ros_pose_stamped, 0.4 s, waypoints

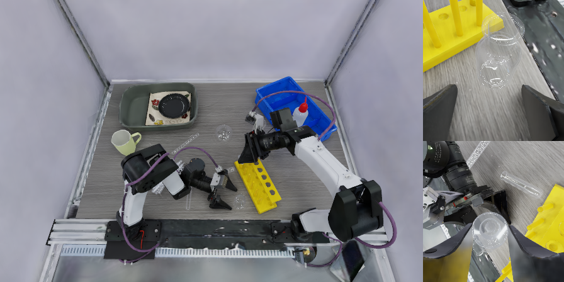R 226 -101 166, 12 79 -60, 62 -54 -58, 38. L 124 -63 22, -30 -93 -19, -95 29 8, 72. Camera -171 -10 951, 51 3 -86, 1 -100 -2
right_pose: {position: {x: 0.2263, y: -0.1006, z: 0.1657}, orientation: {x: -0.854, y: -0.270, z: -0.196, w: 0.399}}
right_gripper: {position: 0.0378}
left_pose: {position: {x: 0.1242, y: -0.0630, z: 0.0216}, orientation: {x: 0.480, y: -0.605, z: 0.353, w: 0.528}}
left_gripper: {position: 0.0723}

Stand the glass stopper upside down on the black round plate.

right_pose: {position: {x: 0.2693, y: -0.0765, z: 0.2018}, orientation: {x: -0.846, y: -0.138, z: -0.125, w: 0.499}}
right_gripper: {position: 0.0000}
left_pose: {position: {x: 0.1633, y: -0.0335, z: 0.0803}, orientation: {x: 0.456, y: -0.562, z: 0.439, w: 0.532}}
left_gripper: {position: 0.0542}
